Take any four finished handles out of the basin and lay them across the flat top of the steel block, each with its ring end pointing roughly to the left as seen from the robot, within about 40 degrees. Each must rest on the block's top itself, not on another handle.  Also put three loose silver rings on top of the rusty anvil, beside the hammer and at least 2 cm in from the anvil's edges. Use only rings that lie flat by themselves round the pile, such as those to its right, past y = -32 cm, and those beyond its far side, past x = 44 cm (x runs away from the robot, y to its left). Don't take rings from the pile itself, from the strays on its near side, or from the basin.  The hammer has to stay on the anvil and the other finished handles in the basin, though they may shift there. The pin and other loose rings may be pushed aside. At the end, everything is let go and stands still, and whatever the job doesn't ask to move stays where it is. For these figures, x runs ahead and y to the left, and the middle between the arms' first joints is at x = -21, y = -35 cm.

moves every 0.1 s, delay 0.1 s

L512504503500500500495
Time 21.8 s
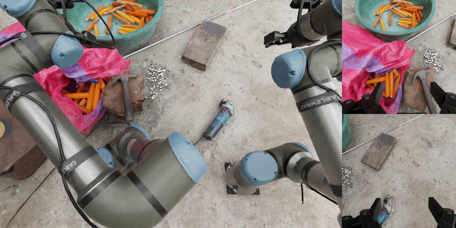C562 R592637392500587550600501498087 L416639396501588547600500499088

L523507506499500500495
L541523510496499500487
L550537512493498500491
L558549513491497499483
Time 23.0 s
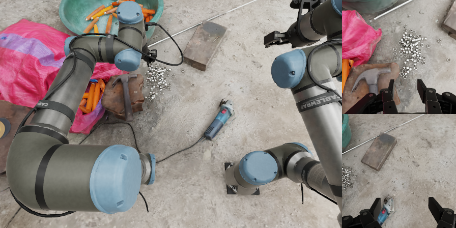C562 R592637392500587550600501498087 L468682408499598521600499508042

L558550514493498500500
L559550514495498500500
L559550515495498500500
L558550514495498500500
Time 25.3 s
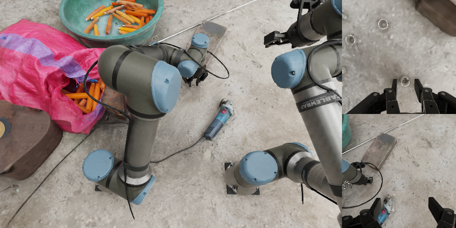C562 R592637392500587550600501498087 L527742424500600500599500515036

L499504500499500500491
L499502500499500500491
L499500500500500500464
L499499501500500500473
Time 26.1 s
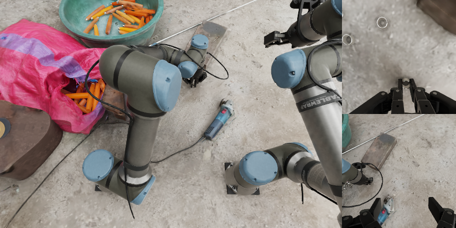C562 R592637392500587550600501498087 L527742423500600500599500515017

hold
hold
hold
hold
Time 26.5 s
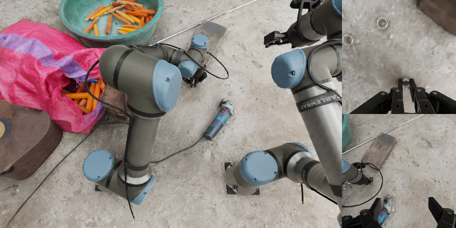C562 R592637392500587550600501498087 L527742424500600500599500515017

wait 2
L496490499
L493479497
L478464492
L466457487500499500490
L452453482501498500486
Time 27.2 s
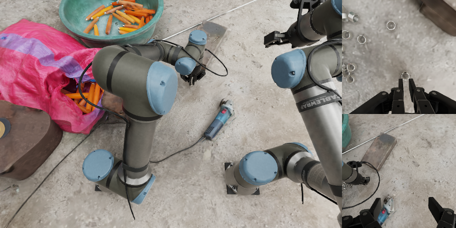C562 R592637392500587550600501498087 L522734422500600499599500515010

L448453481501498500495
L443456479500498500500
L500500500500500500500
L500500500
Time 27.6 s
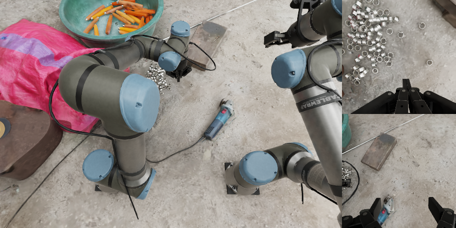C562 R592637392500587550600501498087 L505718415500600500598500518000

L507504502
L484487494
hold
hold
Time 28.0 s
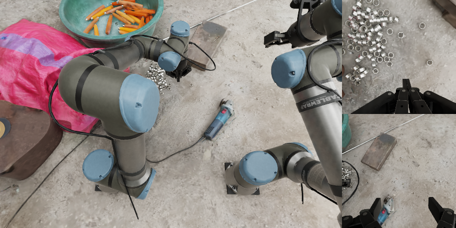C562 R592637392500587550600501498087 L506718416500600500599500517000

L509500503500497500517
L517499506500495500517
L531515513500492500536
L539533516499490500522
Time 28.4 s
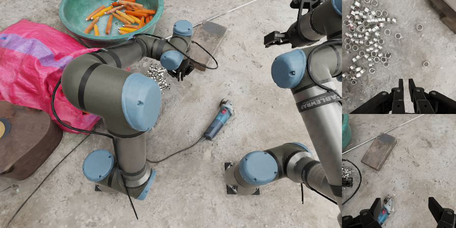C562 R592637392500587550600501498087 L509719417500600500598500521016

L542542517499490500519
L539537515500492500505
L524526509500496500500
L512519504
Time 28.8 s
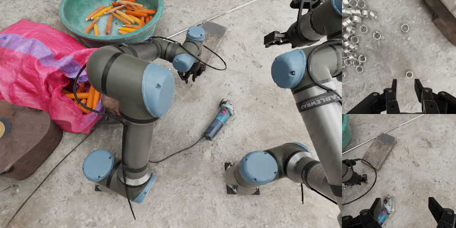C562 R592637392500587550600501498087 L523732423500600500595500532036

L502509501
L501504501
hold
hold
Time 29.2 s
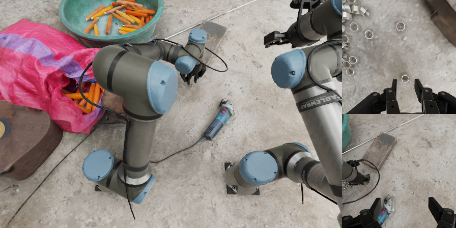C562 R592637392500587550600501498087 L525735424500600499594500533036

hold
L501510500
L501519500
L500521499
L500515499
L500507499500500500491
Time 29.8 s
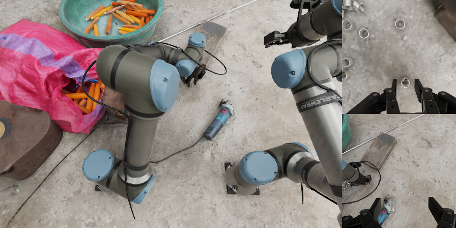C562 R592637392500587550600501498087 L525741424500600500594500533036

L500504499500500500491
L500500499500500500464
L500499500500500500472
L500499500500500500473
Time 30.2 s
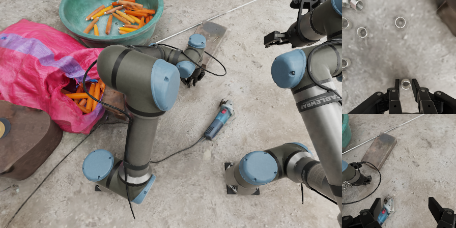C562 R592637392500587550600501498087 L525742424500600500594500533022

L500499500500500500484
L500499500500500500484
L500499500500500500484
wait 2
L496488499
L492477497
L474462490501501500490
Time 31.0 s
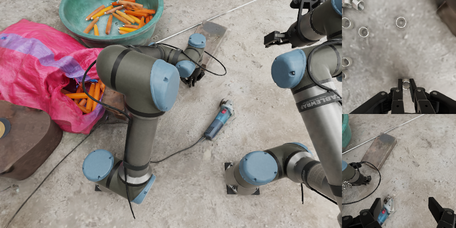C562 R592637392500587550600501498087 L524740423500600499595500533017

L459458484500502500490
L445453479
L443453478500502500490
L440454476500502500490
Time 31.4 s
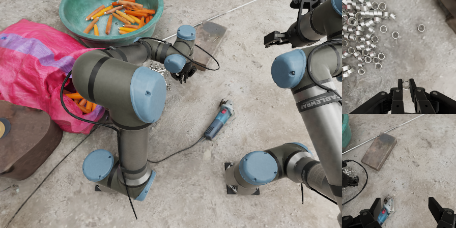C562 R592637392500587550600501498087 L509724418500600500595500531017

L440456476500503500490
L438459474500503500490
L437461473500504500490
L435464472500504501490
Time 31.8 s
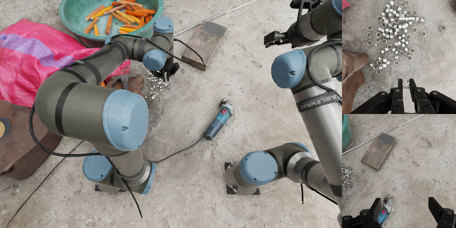C562 R592637392500587550600501498087 L487708408500600500596500527017

L434466473500504501490
L433470471500504500490
L433472471500504500490
L432475470500504500490
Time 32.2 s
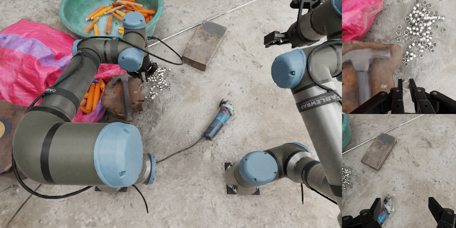C562 R592637392500587550600501498087 L463695398500600500598500522017

L431477471500504500490
L436499476500504500490
L442520482500504500490
L466537493
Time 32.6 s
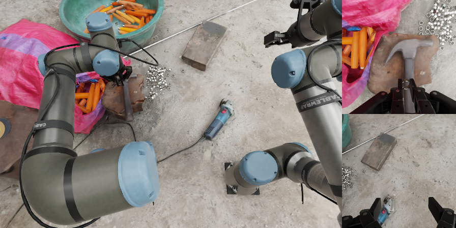C562 R592637392500587550600501498087 L439690388500600500599500517017

L485540500
L500529503
L500517501
L500505500
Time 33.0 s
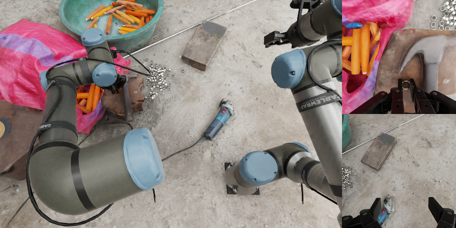C562 R592637392500587550600501498087 L433702387500600501599500515017

L500503499
hold
hold
L500501499500500500514
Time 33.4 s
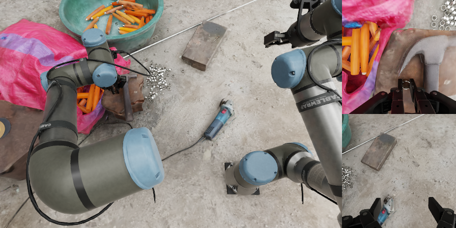C562 R592637392500587550600501498087 L433702387500600501599500515017

L500501499500500500514
L500488500500500500514
L500475501500500500507
L508454507500502500500
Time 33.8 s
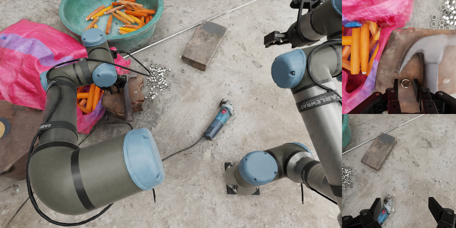C562 R592637392500587550600501498087 L433700387500600500599500515030

L517444513500504500500
L537456527500506500500
L550478537500506500500
L559506542500507500500
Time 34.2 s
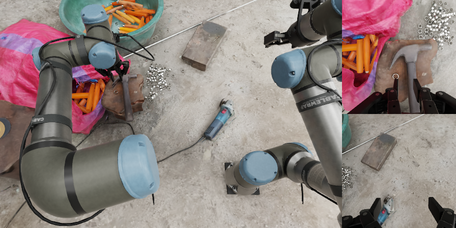C562 R592637392500587550600501498087 L441684394500600500599500510031

L558518543500508500500
L558528541500508500500
L558530542500508500500
L556532541500508500505
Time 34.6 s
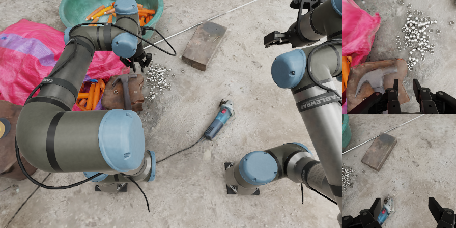C562 R592637392500587550600501498087 L463690409500600500600500500031

L555534541500509500505
L554536540500508500505
L554538539500507500500
L553541538500505500500
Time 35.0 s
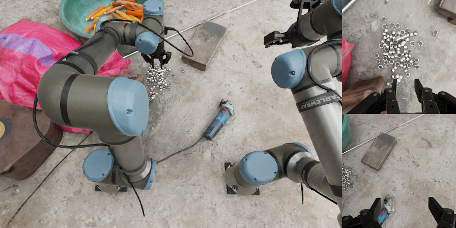C562 R592637392500587550600501498087 L483703425500600500599500490036

L552543537500504500500
L550546536500504500500
L549547536500504500500
L544545532500504500500
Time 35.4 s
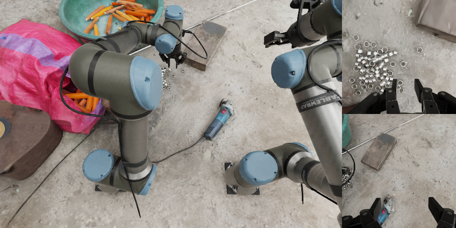C562 R592637392500587550600501498087 L501719438500600500599500484036

L540542528500503500500
L524531517
L513523508
L503510502
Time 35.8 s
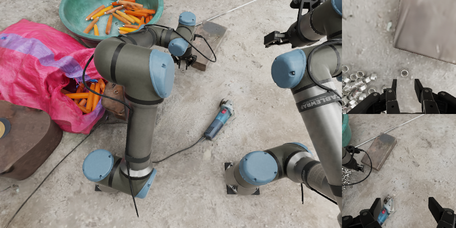C562 R592637392500587550600501498087 L513733448500600500598500481036

L502506500
hold
hold
L500507502
L499514505
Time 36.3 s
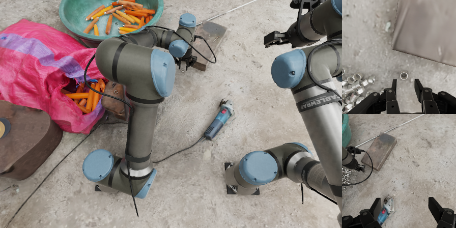C562 R592637392500587550600501498087 L514735448500600500598500481036

L499518505
L499518503
L499513501
L499509500
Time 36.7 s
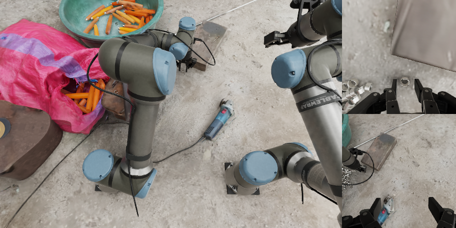C562 R592637392500587550600501498087 L514740449500600500598500481036

L499504500499500500491
L499503500499500500491
L500501500499500500464
L500499501500500500473
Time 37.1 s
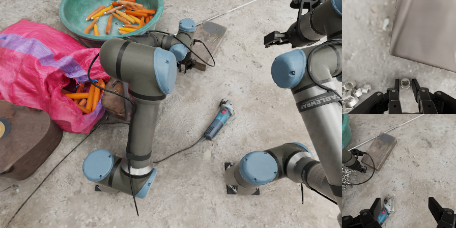C562 R592637392500587550600501498087 L514742449500600500598500480027

L500499501500500500474
L500499500500500500484
L500499500500500500484
L500499500500500500484
L497489498
L495478496
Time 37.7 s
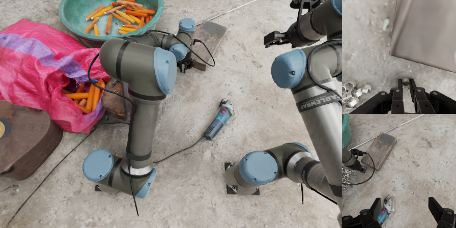C562 R592637392500587550600501498087 L514742449500600499598500480017

L483462485501498499490
L473455475500497500490
L462448467500496500490
L460448466500496500490
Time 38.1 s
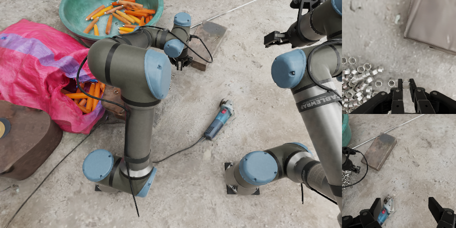C562 R592637392500587550600501498087 L507729443500600500599500483017

L457449463501495500490
L457451462500495500490
L454454460500496500490
L452457460500496500490
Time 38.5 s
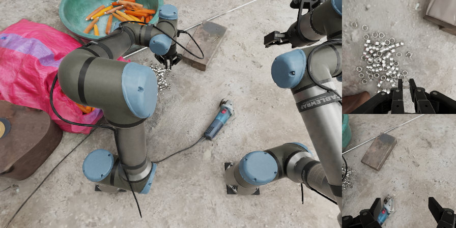C562 R592637392500587550600501498087 L491710429500600500599500489017

L451461458500494500490
L450464458500493500490
L447470456500492500490
L445474455500492500490
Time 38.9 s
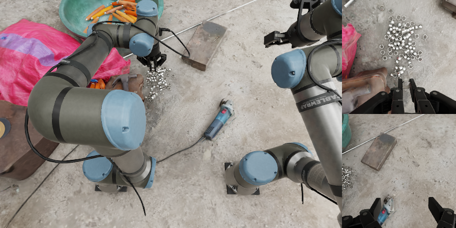C562 R592637392500587550600501498087 L473696414500600500600500496017

L443479454500492500490
L443482454500492500490
L442488454501492500490
L442492454500492500490
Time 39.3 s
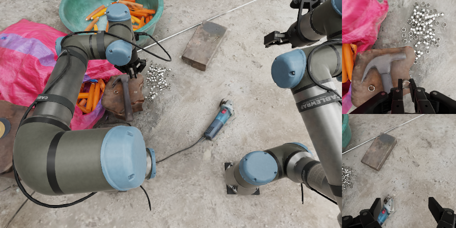C562 R592637392500587550600501498087 L452688397500600500600500507017

L450513459500494500490
L458532465500495500490
L477543480
L489539492
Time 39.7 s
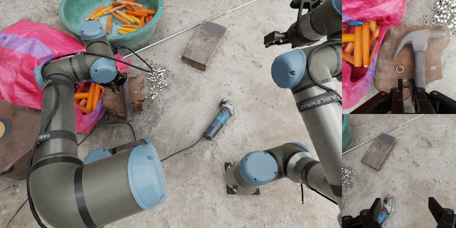C562 R592637392500587550600501498087 L435694383500600500599500514017

L499526499
L500514499
L500504499
L500502500
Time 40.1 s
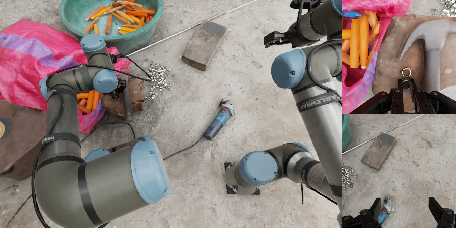C562 R592637392500587550600501498087 L434703381500600500599500515017

hold
hold
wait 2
L500500500500500500514
L500500500500500500514
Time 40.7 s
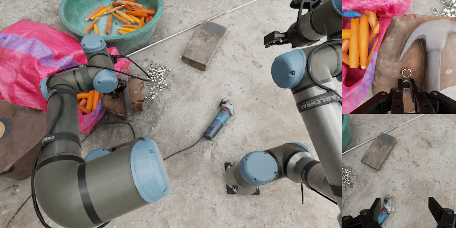C562 R592637392500587550600501498087 L433703382500600500599500515017

L500489500500500500514
L500477500500499500507
L504455503500495500500
L508443506500491500500
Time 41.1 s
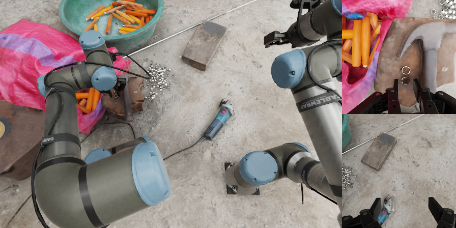C562 R592637392500587550600501498087 L434698382500600500599500516030

L525450522500487500500
L540467534500485500500
L552495544500482500500
L552510544500480500500
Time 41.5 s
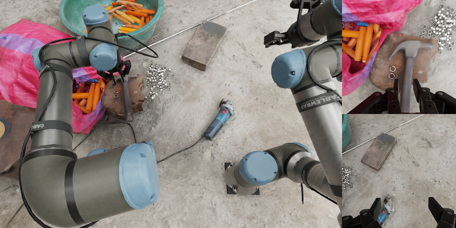C562 R592637392500587550600501498087 L443682390500600500595500532030

L552525544500479500500
L551528544500479500500
L550533542500479500505
L549535542500478500505
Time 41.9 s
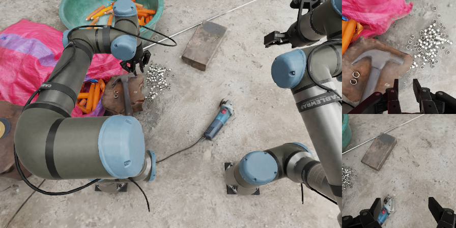C562 R592637392500587550600501498087 L462690407500600500583500556031

L547539540500481500506
L546541539500483500500
L544545536500487499500
L543547536500488499500
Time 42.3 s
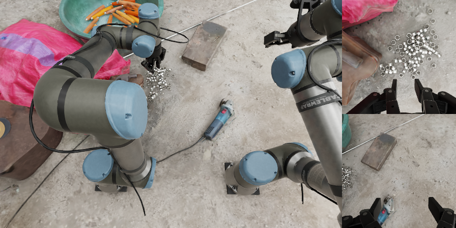C562 R592637392500587550600501498087 L479705421500600500567500574036

L540550534500490500500
L539551533500490500500
L533549528500491500500
L529545525500492500500
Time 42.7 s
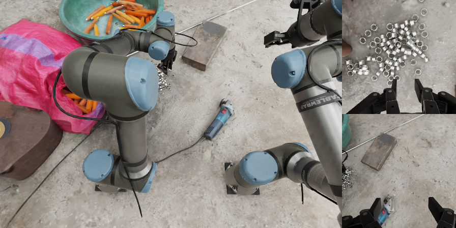C562 R592637392500587550600501498087 L494723434500600500556500583037

L517532515500496500500
L509522507
L502509501
L501505500
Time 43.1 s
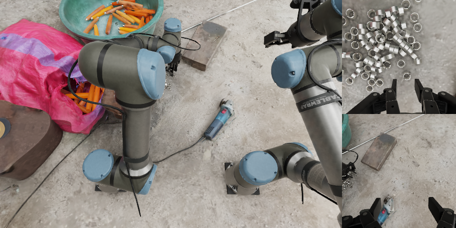C562 R592637392500587550600501498087 L500734439500600501552500585037

hold
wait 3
L500506502
L499512505
L499517505
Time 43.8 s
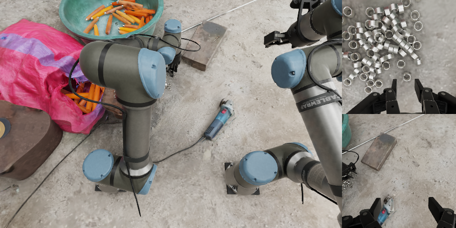C562 R592637392500587550600501498087 L500736440500600500552500585037

L499517503
L499512501
L499508500
L499503500499500500491
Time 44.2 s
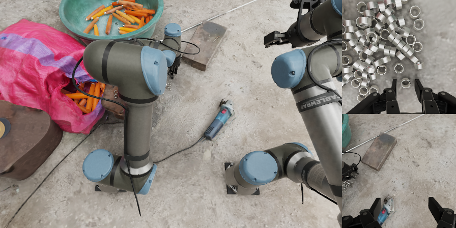C562 R592637392500587550600501498087 L500741441500600500552500585037

L499503500499500500491
L499500500500500500464
L499499501500500500472
L499498500500500500473
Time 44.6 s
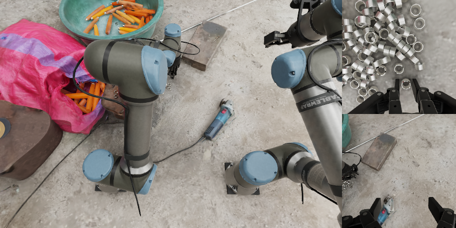C562 R592637392500587550600501498087 L500742441500600500552500585022

L499498501500500500483
L499499501501500500483
L499499501501500500483
hold
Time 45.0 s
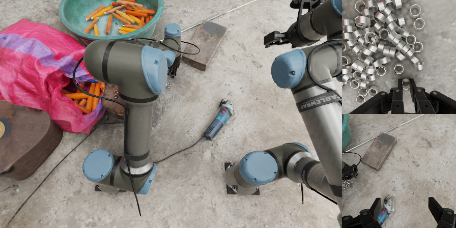C562 R592637392500587550600501498087 L500742441500600500552500585017

hold
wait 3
L499488498
L498476497
L491456489500504500490
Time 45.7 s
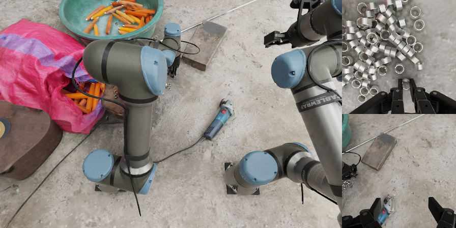C562 R592637392500587550600501498087 L499740440500600500552500585017

L484444483500508500490
L475437473500511500490
L470439469500511500490
L464444463500512500490
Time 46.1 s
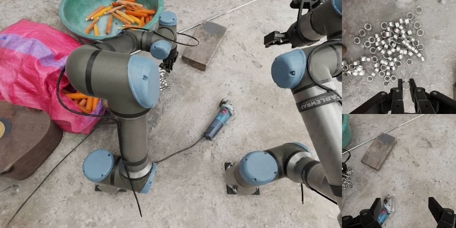C562 R592637392500587550600501498087 L493720433500600500560500580017

L460449460500512500490
L455457455500516500490
L453462454500519500490
L450470451500522500490
